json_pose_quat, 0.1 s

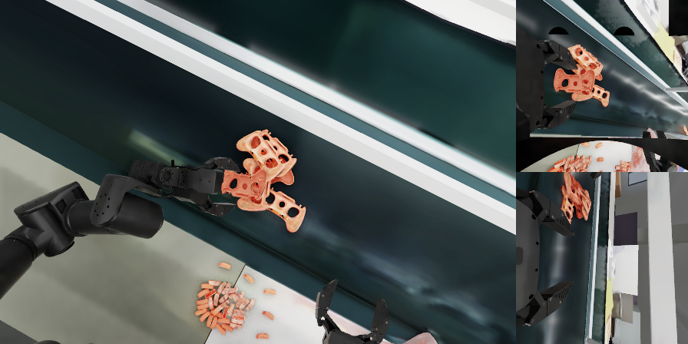R 478 -357 138, 94 22 -27, 23 -97 1, 108. L 489 19 110, 36 -46 -81, -88 -46 -13, 82. Camera 445 -85 1050, 12 8 -99, 58 -81 0
{"right": {"position": [0.478, -0.357, 0.138], "rotation": [0.065, -0.790, -0.094, -0.602], "gripper": 0.108}, "left": {"position": [0.489, 0.019, 0.110], "rotation": [0.103, 0.805, -0.508, 0.289], "gripper": 0.082}}

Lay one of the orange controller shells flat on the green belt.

{"left": {"position": [0.490, 0.020, 0.105], "rotation": [0.103, 0.805, -0.509, 0.288], "gripper": 0.081}}
